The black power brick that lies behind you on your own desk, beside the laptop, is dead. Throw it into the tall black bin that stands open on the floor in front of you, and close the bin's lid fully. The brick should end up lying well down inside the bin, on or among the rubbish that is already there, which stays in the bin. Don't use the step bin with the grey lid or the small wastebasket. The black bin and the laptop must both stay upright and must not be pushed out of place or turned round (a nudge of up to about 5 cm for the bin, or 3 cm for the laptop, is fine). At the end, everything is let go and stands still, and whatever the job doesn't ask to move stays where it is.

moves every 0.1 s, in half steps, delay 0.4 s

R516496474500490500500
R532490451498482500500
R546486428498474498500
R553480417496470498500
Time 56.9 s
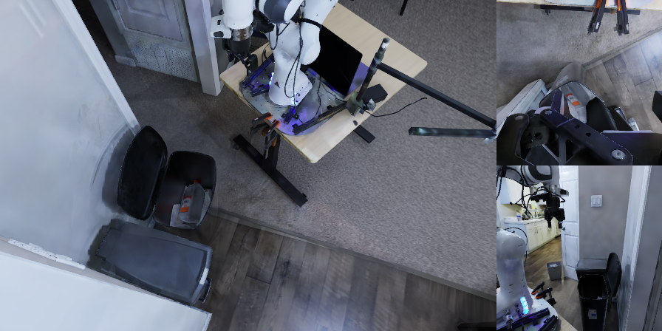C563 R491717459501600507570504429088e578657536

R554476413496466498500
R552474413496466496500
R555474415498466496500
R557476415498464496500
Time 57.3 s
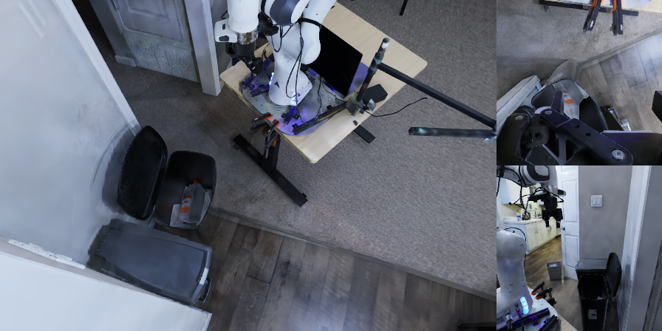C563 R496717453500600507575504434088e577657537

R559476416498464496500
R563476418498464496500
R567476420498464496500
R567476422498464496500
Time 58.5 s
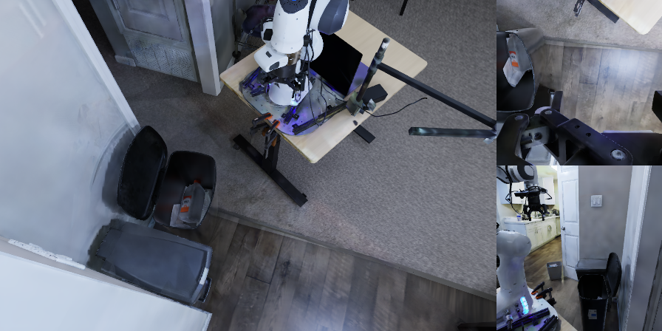C563 R525710422499600502598502480088e565650535

R593480458498462496500
R595482463497462494500
R598482469497462494500
R596484475498462496500
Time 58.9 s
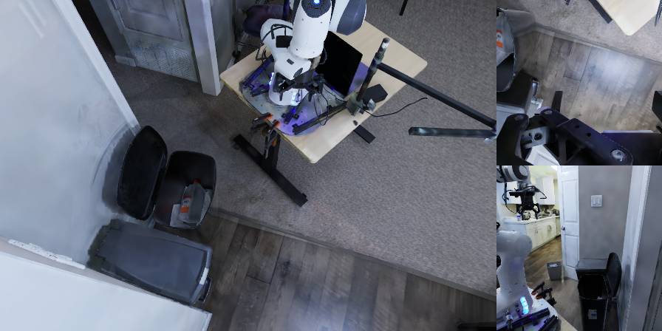C563 R538708415499600500600501499088e562649533

R599486483498464496500
R601486489498464496500
R600486493500466496500
R600488499500466496500
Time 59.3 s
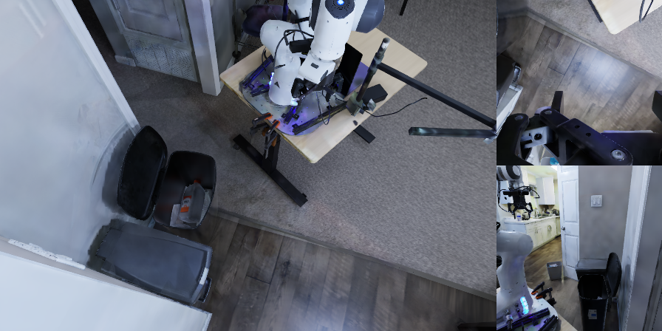C563 R552707412500600499599501517088e560648533

R601488503500468496500
R599490507500468496500
R598490513500468496500
R598490517498468496500
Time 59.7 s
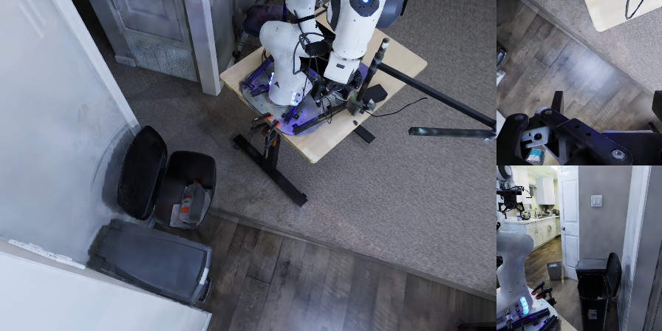C563 R566706411500600498594501534088e558648533

R596490520498470496500
R596490523500470496500
R597490527500470498500
R595490528500470498500
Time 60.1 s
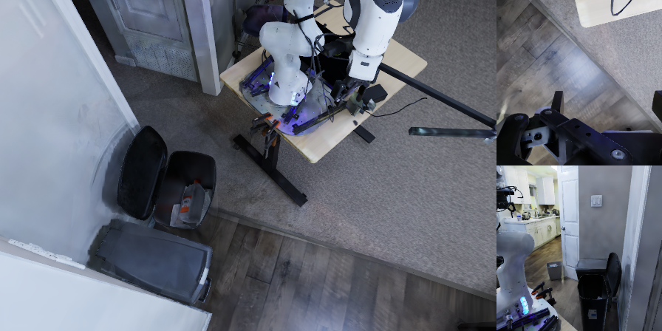C563 R580706414501600497588500548088e557648534

R593490532500470498500
R594490536502470498500
R592490538502470500500
R590490542502470500500
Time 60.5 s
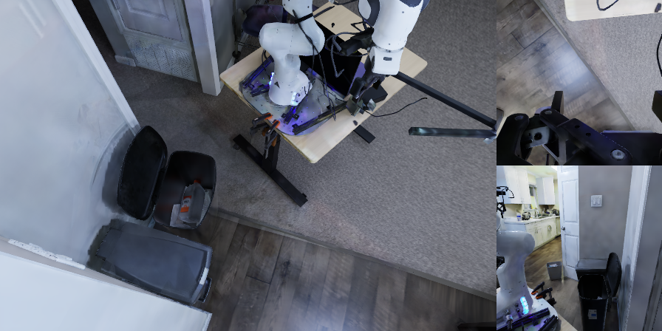C563 R594706419502600497580501560088e556648535

R590490546502470500500
R587490548504470500500
R585490553504472502500
R583490557506472501500
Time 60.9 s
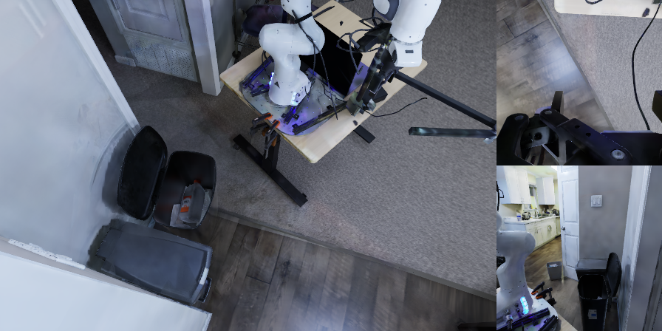C563 R607705425501600496571502570088e555648536

R582490559506472503500
R578488565506472503500
R575488570509472505500
R573488572509474505500
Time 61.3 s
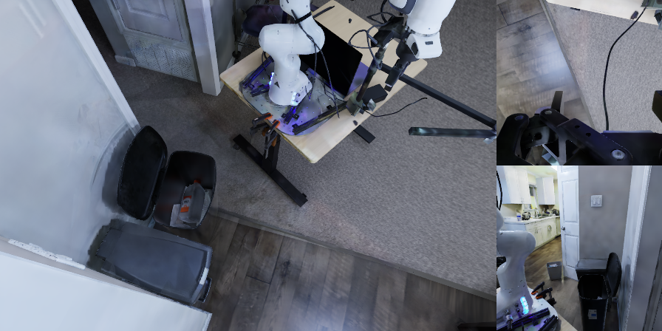C563 R619705432501600495561503580088e554648537

R569488574509474507500
R567488576509474507500
R563488577509474507500
R561488579509476507500
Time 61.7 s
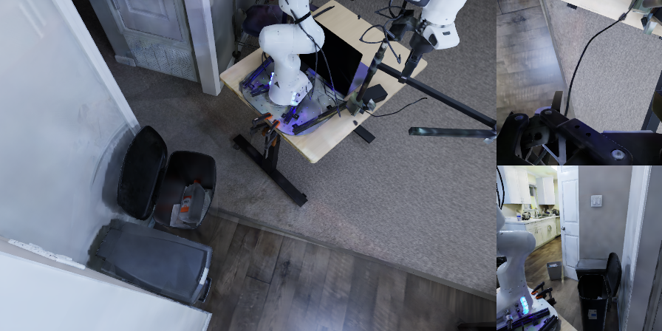C563 R631705441499600495549505587088e554648536

R557486581509476509500
R555486581509478509500
R552486584507480511500
R550486586507480511500
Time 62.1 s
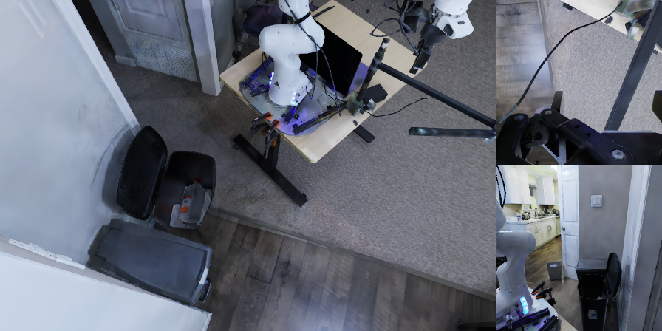C563 R641706452496600496538505593088e554648535

R546486586507482513500
R544488584505482514500
R544488584505482514500
R542488583505482514500
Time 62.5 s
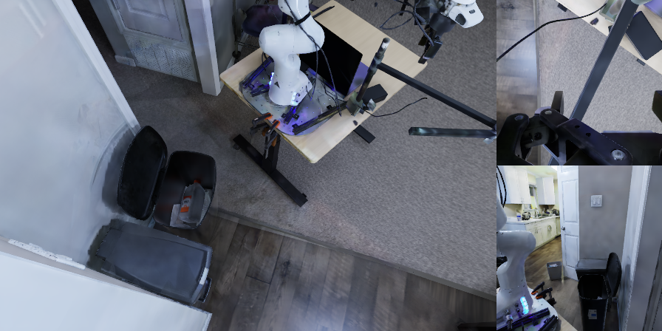C563 R649706465493600497525505597088e555648534

R542490583505482514500
R541492581505482514500
R541494577505482514500
R539498575505482514500
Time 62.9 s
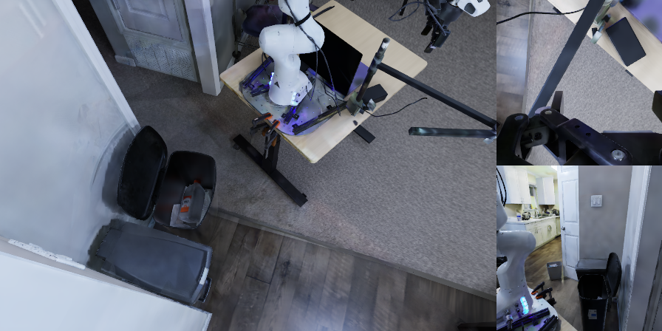C563 R656707478488599497514504599088e557647532

R537500575505482514500
R535502573505482514500
R531508572503482512500
R528516568501482512500
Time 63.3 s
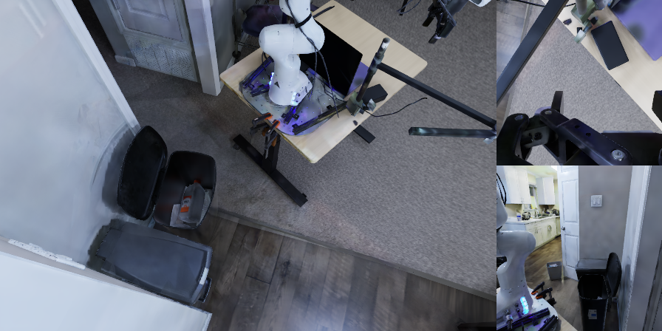C563 R663709492483598496502504600088e560646528

R524518562499482512500
R516512545499486510500
R513518531499488508500
R510520523499490508500
